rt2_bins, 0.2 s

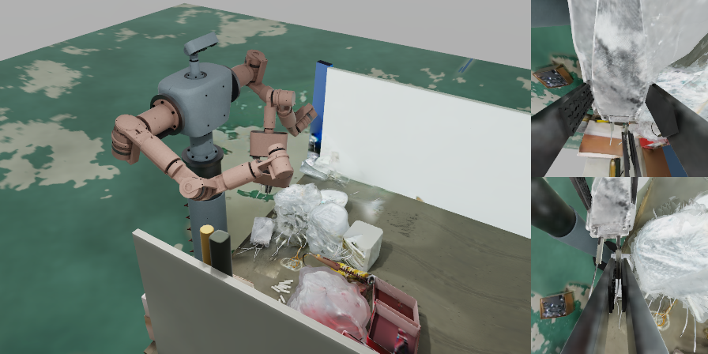R 394 -72 227, -35 38 -86, 88 46 -15, 5. L 328 19 212, 14 -28 -95, 89 46 -1, 60. Camera 1207 -1304 1294, -46 69 -56, 83 56 0

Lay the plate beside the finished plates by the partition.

0 123 137 127 132 131 135 250 129 126 129 130 128 129 192
